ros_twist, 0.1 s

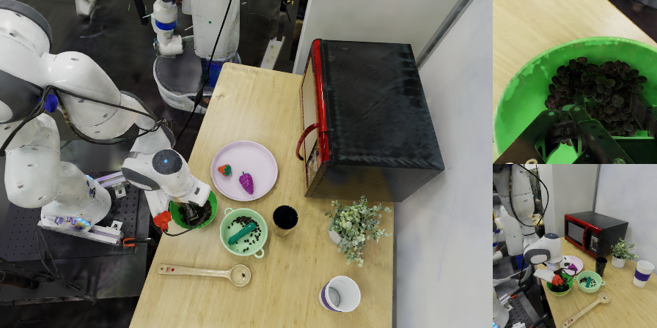R 331 -30 30, 1 0 -100, -34 94 0, 50. Camera 491 -404 1056, 4 46 -89, 100 -7 1

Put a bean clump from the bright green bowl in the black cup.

twist: {linear: {x: 0.000, y: 0.000, z: 0.000}, angular: {x: 0.00, y: 0.00, z: 0.00}}
gripper: {position: 0.050}
